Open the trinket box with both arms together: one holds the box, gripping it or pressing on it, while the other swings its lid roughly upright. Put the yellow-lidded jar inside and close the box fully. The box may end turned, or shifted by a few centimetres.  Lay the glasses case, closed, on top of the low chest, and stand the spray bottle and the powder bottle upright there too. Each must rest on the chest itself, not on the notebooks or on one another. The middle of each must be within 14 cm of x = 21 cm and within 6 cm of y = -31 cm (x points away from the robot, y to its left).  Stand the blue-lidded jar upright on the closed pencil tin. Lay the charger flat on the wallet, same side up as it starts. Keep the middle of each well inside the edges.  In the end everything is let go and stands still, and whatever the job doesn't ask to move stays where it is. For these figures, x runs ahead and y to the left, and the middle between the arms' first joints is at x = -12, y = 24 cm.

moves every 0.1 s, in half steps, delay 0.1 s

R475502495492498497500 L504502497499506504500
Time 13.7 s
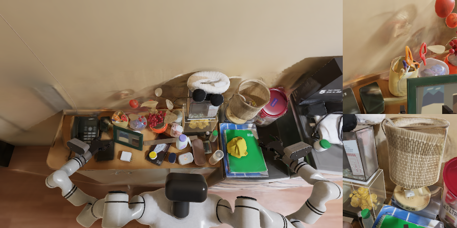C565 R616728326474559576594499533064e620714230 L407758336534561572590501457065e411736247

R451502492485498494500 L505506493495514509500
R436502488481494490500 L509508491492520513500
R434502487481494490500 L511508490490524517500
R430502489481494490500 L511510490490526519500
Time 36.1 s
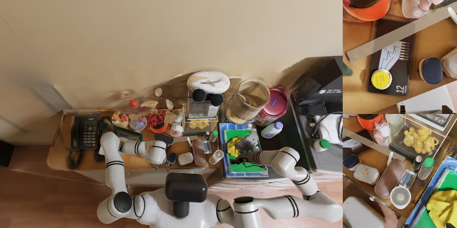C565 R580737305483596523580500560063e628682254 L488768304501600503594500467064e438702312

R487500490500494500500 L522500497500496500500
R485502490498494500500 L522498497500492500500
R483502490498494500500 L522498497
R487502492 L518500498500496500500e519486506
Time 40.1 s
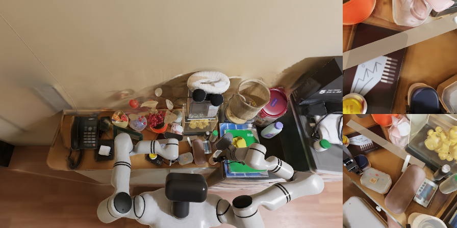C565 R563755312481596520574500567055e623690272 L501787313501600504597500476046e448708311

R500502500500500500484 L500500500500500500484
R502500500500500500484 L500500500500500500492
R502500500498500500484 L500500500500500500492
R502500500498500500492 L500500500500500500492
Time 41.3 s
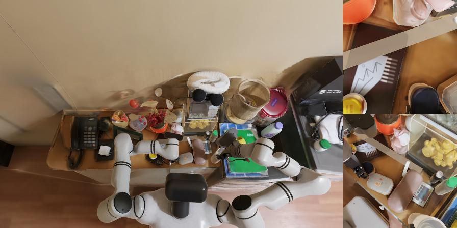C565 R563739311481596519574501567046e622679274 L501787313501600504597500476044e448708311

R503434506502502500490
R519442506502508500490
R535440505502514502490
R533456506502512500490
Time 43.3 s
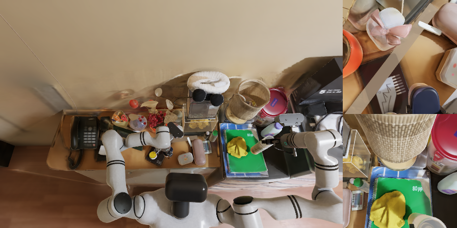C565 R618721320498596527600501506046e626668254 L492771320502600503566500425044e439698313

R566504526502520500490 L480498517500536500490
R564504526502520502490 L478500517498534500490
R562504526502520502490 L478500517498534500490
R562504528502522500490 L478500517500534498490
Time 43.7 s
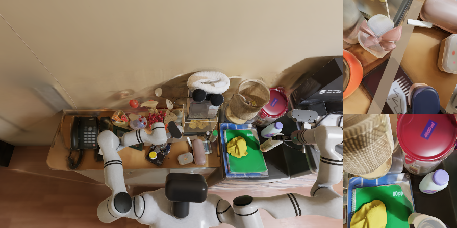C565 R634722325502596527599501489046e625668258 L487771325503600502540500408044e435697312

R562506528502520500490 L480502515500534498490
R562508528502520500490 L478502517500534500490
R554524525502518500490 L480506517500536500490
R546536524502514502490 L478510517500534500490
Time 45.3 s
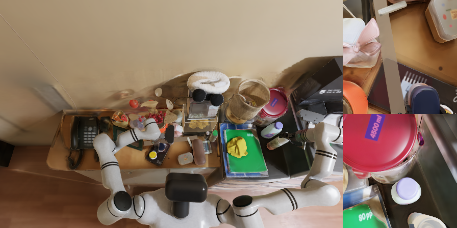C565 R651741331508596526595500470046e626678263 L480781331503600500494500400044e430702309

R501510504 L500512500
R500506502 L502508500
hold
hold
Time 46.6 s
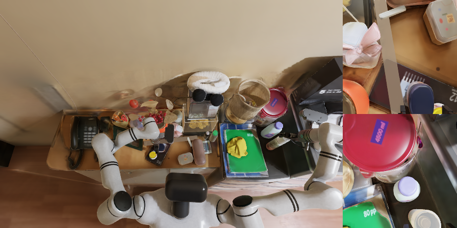C565 R648733328508596526595501469063e626674261 L480777330505600500494501400064e428700309

R466484484 L503480494501496492500
R443502481498500500500 L511478489502492486500
R433512481496498501500 L516484484504488481500
R435516482 L518494482505486479500
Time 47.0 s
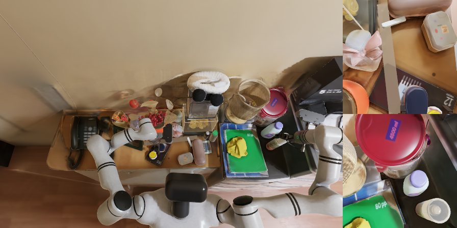C565 R639730326508596526595501469063e626671257 L482772328512599502499502400064e424700307

R433518483496498501500 L518502482505486477500
R433518483 L516504484505484477500
R431518485 L518506482505484477500
R431518485498496500500 L518506482505486477500
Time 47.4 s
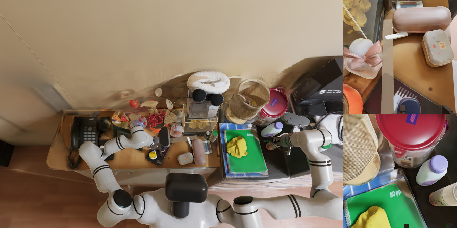C565 R625733322507597524595501469063e627671254 L487772325528596508510505401064e416705301

R429518485 L518506482503486477500
R429518485 L518506484503484477500e471548445
R429520485498496500500 L518508482505484475500e472552437
R429520485496494501500e499514526 L517510480505486475500
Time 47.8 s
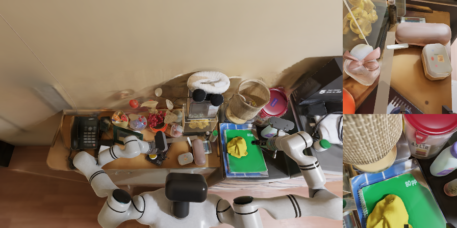C565 R611737319507597523595501469063e627672255 L491774321542590514521506402064e409713291

R430520487498494500500e498516531 L515510480505488475500
R430522487498492500500 L515510480505488475500
R432524487498492500500 L513512478503488475500
R430524487498490500500 L514512480505488475500
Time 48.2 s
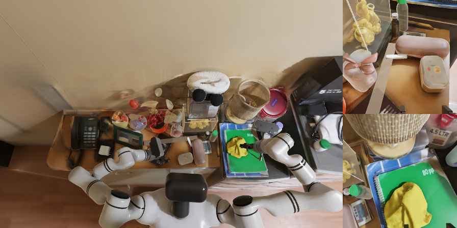C565 R596742316506598521596500473063e626675262 L494776317557579523531505405064e403722273

R430524489498488500500 L512512480505490475500
R430526489500488500500 L512514480505492473500
R430528489500488500500 L508516483505492473500
R430528489498486502500 L506516481505492473500
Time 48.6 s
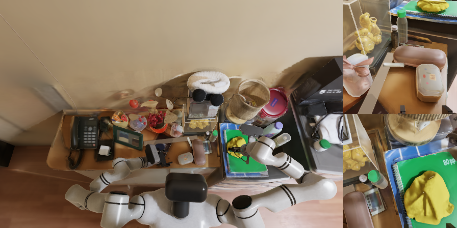C565 R584747314505598520597500478063e623677270 L497778314568568529535504406064e402727256

R430530491498484502500 L506516481505492473500e506502421
R432532491498484500500 L504516483504492471500e507500432
R432532489500484500500 L504516485504494471500
R432532489500484502500 L500516488502494471500
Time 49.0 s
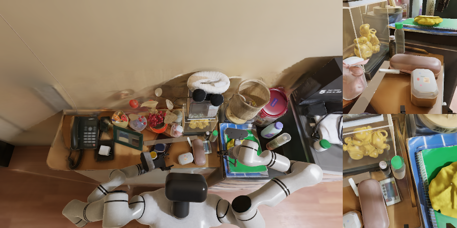C565 R571753312502598519599500487063e618681281 L498781310578552534538504407064e403727241

R432536489498482502500 L502514486502494471500
R432536491498480502500 L504512485504496469500
R457520494500486500500 L505504493501498480500
R463518493500490500500 L506502497502498482500
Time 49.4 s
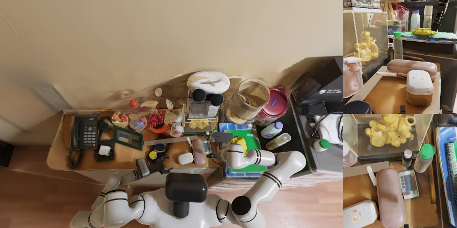C565 R559760310500598518600501498063e610687291 L498785307585537537539501408064e411733232

R463522493500490500500 L501506496506500483500
R459522491498488502500 L501508494504500483500
R475512495498492502500 L502498498503500490500
R479510497500494502500 L502498500503500492500
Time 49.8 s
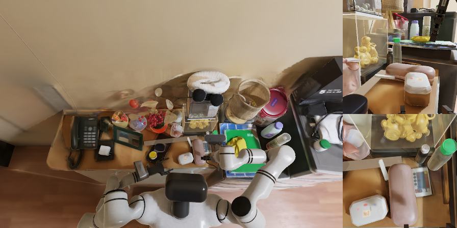C565 R552764309499598518600501504063e605690296 L498787306589527538539500408064e417737231

R479512497500494500500 L500500500505500491500
R477512493500494500500 L500502500503500492500
R483510494 L502498500503500494500
R487508496498496500500e491518505 L500498500503502496500
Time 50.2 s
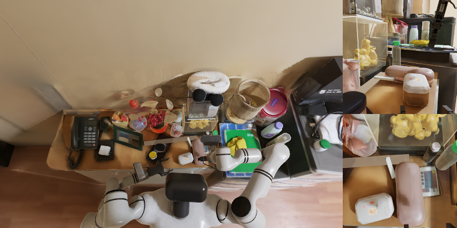C565 R548766309498598518600501507063e601692298 L498788305590522538539500408064e419738232

R490506497 L500498502501502496500
R490506497500496502500 L500498502501500496500
R489506495 L500498502503500496500
R489506495 L500500500503500496500
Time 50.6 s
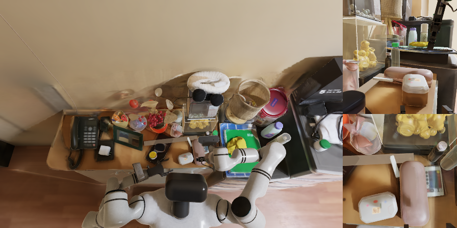C565 R546767309497598518600501510063e600694299 L498788305591520537538499408064e420739233

R492504497
R496502499 L500496502
L499496504
L499496504
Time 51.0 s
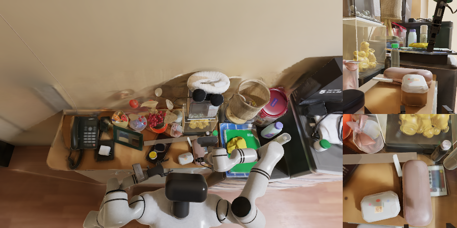C565 R545768308497598518599501511063e598695299 L498789305591518538538500408064e421740233

hold
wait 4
R497510523501498494500
R492518545502498488500
R486524558504500485500
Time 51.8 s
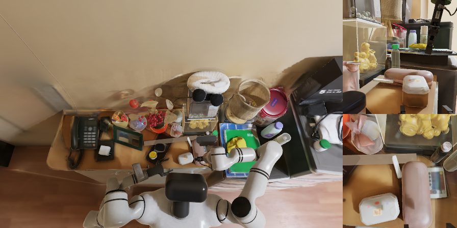C565 R545769311500598518599498511063e596695301 L498788305591518538538500408064e421740233

R484526563506498483500
R484532561506498483500
R485534552504498485500
R488524530503498492500
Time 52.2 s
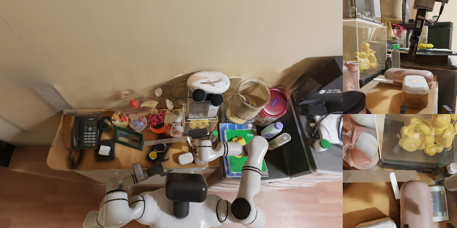C565 R542776325512597522598485511063e586697305 L498788305591518538538500408064e421740233

R494526513
R499532504
R500534502
R498524500
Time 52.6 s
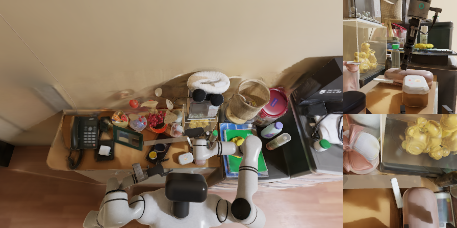C565 R541781327513596523598484511063e582700305 L498788305591518538538500408064e421740233

R500518500
R502516500
R508510501
R510504501
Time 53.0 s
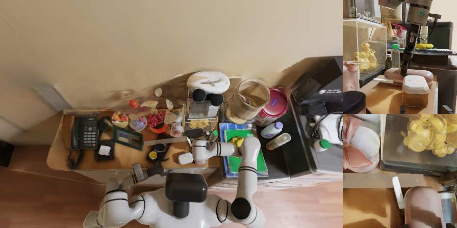C565 R541784327513597523598484511063e583702305 L498788305591518538538500408064e421740233

R512500502e507510495
R510502501e509510495
R508504499499500508500
R506506499498500514500
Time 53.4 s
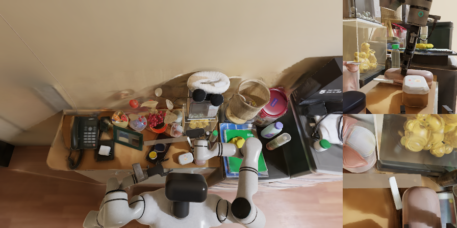C565 R543785327512597523598486512063e585703304 L498788305591518538538500408064e421740233

R508506501497502521500
R506508501497502525500
R508504501498502514500
R508502499
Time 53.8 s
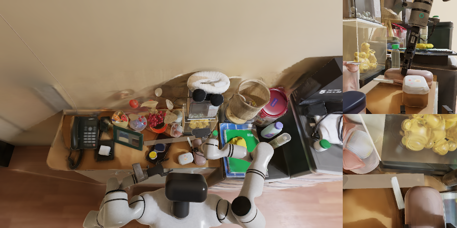C565 R543786327498598521599500511064e595704299 L498788305591518538538500408064e421740233

hold
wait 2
R502500500500500500495
R502500500500500500495
R502502500500500500494
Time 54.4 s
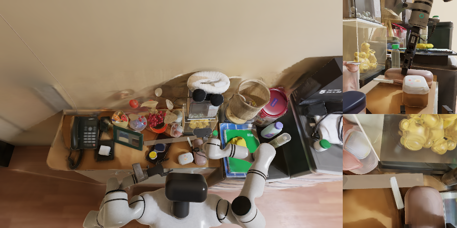C565 R543786327497598521599501511062e597704298 L498788305591518538538500408064e421740233

R502502500500500500494
R502500500500500500495
R502500500500500500495
R502500488500500500507
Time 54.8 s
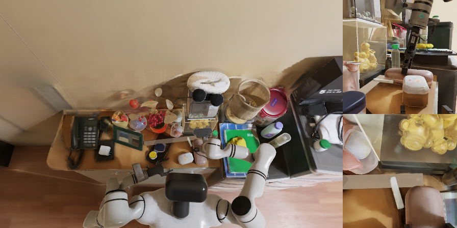C565 R543786327497598521599501511061e597704298 L498788305591518538538500408064e421740233

R505500475
R503500465500496500500
R501500464
R501500464498496500500
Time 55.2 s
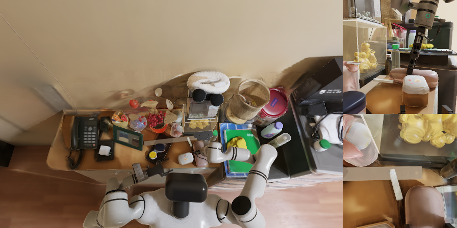C565 R544786322497598521599501512061e599705297 L498788305591518538538500408064e421740233

R502500466
R500500472
R499500476500498500500
R499500480
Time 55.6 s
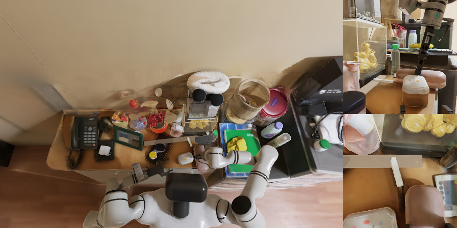C565 R545786317497598521599500514061e600706296 L498788305591518538538500408064e421740233

R498500482500496500500
R498500484
R498500484
R498500484
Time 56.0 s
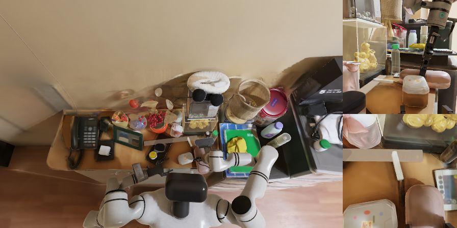C565 R545786314497598521599500515061e600706295 L498788305591518538538500408064e421740233

R496500486498498502500
R495500493
R496500497
R496500497
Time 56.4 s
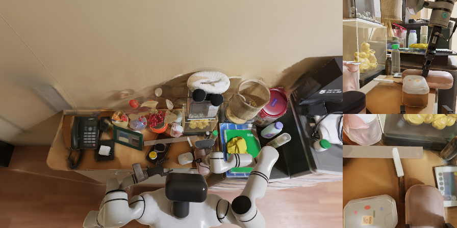C565 R546786312497598521599500516060e601706295 L498788305591518538538500408064e421740233

R496500497
R496500497
R496500497
R496500497
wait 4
R500500500500500500514
hold
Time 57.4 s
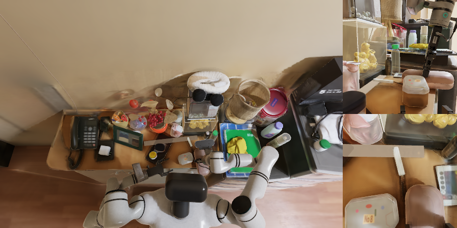C565 R545786312496598520599501516061e601706295 L498788305591518538538500408064e421740233

hold
hold
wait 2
R503478506502500502500
R501456510
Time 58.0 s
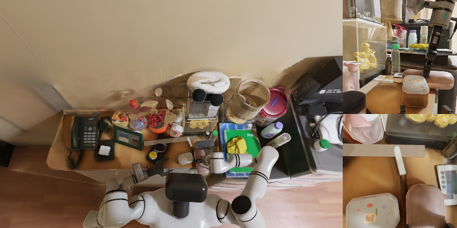C565 R545785311495598520599501516063e602706294 L498788305591518538538500408064e421740233

R504456516504500514500
R504468516505502526500
R514482512506506533500
R512488513507506535500
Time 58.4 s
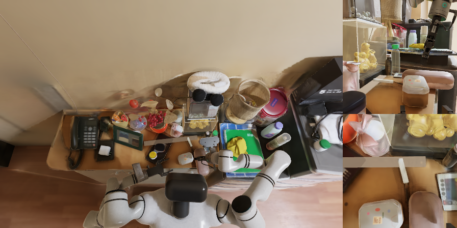C565 R544777314479595524597517518063e612703284 L498788305591518538538500408064e421740233

R515492508507510535500
R511492505507510535500e554514376
R512494496507514535500e540516374
R511496494505518536500
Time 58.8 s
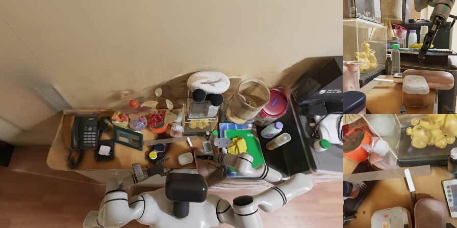C565 R545775316459586530591538516063e623704265 L498788305591518538538500408064e421740233

R513496490504522534500
R513494490504524532500
R512494482502526530500
R514494482502528530500
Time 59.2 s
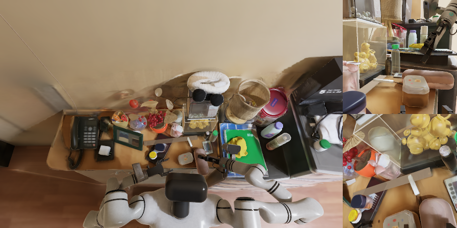C565 R546773314445573540581558506063e626705242 L498788305591518538538500408064e421740233

R511496478502530530500
R511496476502532528500e466508398
R508496473502530528500
R508496471504530530500
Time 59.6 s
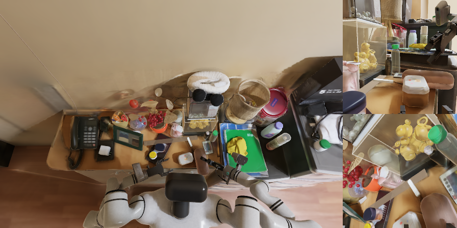C565 R548772309440560553568573494063e620706221 L498788305591518538538500408064e421740233

R510500468502534530500
R508498467502536530500
R507498461504534528500
R507500459504534528500
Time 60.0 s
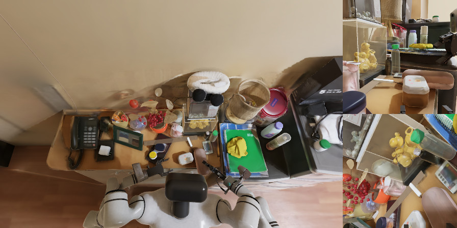C565 R549771302442547567552584486063e603710201 L498788305591518538538500408064e421740233

R506500455506534527500
R506500453507534525500
R508502453507536525500
R508504455507536525500
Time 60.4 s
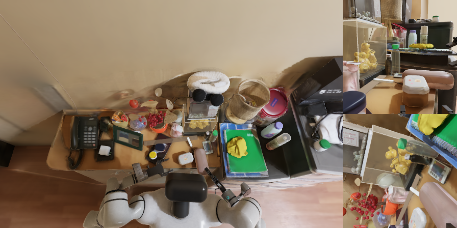C565 R550772292451534580533592481063e576711188 L498788305591518538538500408064e421740233

R507516459509534525500
R505528463511532523500
R503546477511530521500
R503558490510526517500
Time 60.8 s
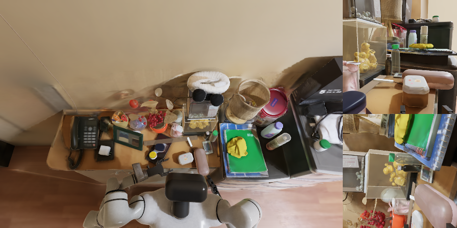C565 R551777284467522592514597482063e559714189 L498788305591518538538500408064e421740233

R497558510510522513500
R495554527510518511500
R490532546507510507500e510546533
R489514554504504503500e516524516
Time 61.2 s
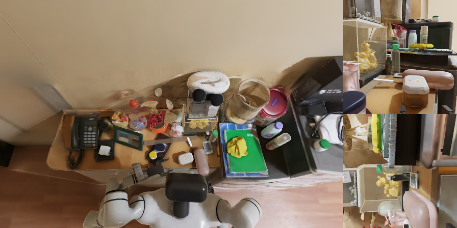C565 R550788286478515597503599486063e554726196 L498788305591518538538500408064e421740233

R492506543
R497506525
R497502521
R497504521e518504500
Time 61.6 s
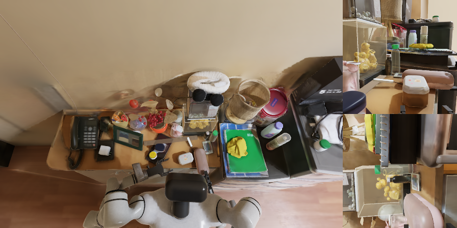C565 R549790293479513597502599487063e556729199 L498788305591518538538500408064e421740233

R495502523e522504499
R498504516
R498502514
R498502512
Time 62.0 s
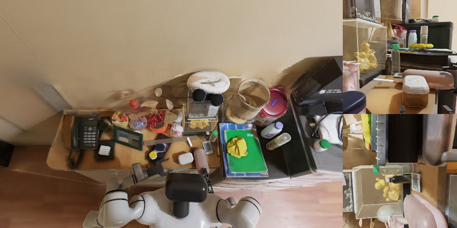C565 R548790297479513597502599487063e559730199 L498788305591518538538500408064e421740233

R498502512e518504502
R496502513e522504501
R499504510
R501502506
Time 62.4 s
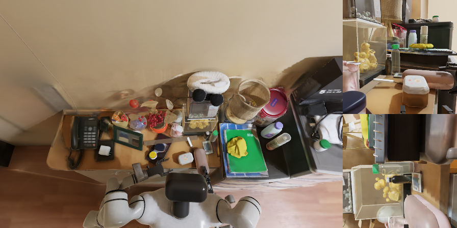C565 R547790299479513597502599487063e561731200 L498788305591518538538500408064e421740233

hold
hold
hold
R500500500500500498460
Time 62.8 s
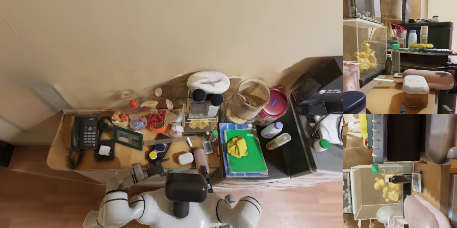C565 R547791300479513597502599487063e561731200 L498788305591518538538500408064e421740233

R500500500500500498460
R500500498500500500460
R500500498500500500460
R500500500500500500460
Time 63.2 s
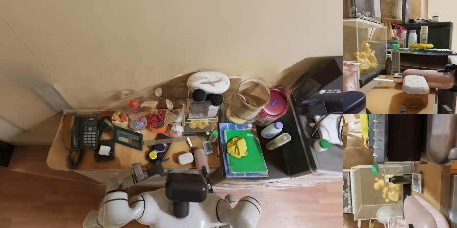C565 R547791300479513597503599487048e561731200 L498788305591518538538500408064e421740233

R500500500500500500460
R499476496
R501454492
R507432475
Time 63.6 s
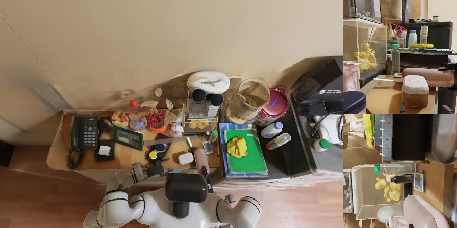C565 R547787300479513597503599487048e561728198 L498788305591518538538500408064e421740233

R513424458
R519422445
R524424438e516412454
R533434445498502500490
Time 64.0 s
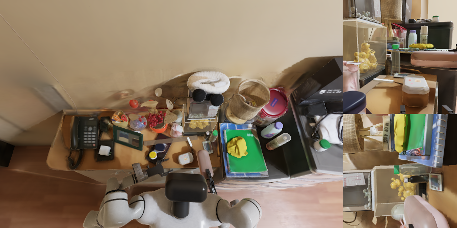C565 R550772292479513597503599487048e561715189 L498788305591518538538500408064e421740233

R538444453498504500490
R549460461500508500490
R556468468500510500490
R564482477500512500490
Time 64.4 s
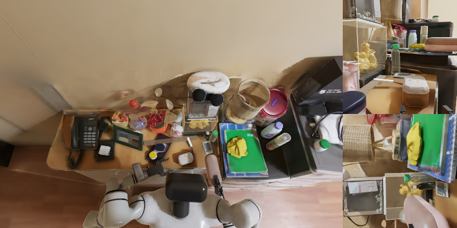C565 R559762283483514598502599487048e564703184 L498788305591518538538500408064e421740233

R566488483500512500490
R569494487500514500490
R571494487502514500490
R569496489502514502490
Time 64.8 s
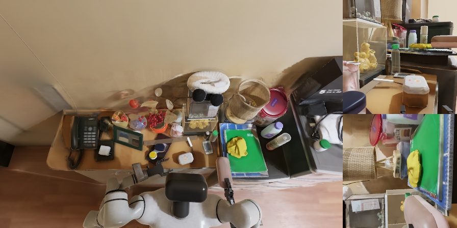C565 R572760279493514599501599486048e565700183 L498788305591518538538500408064e421740233

R569496491502514500490e500506502
R569494491502512500490e502506502
R570494493502512500490
R570496495500510500490
